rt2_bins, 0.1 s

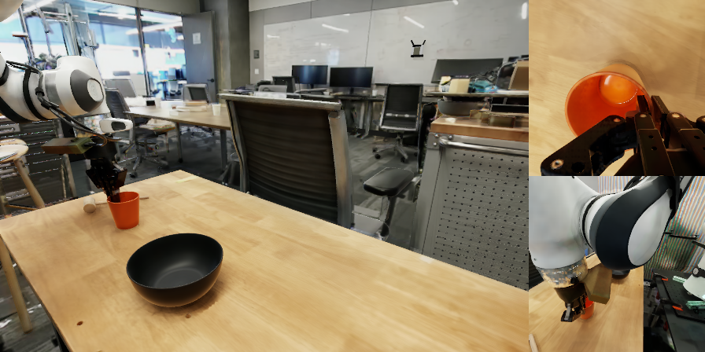R 523 321 73, 3 -14 -99, -25 96 -14, 6. Camera 229 -445 389, 72 60 -33, 64 -77 0

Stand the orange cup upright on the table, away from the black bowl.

0 128 128 127 128 128 128 245
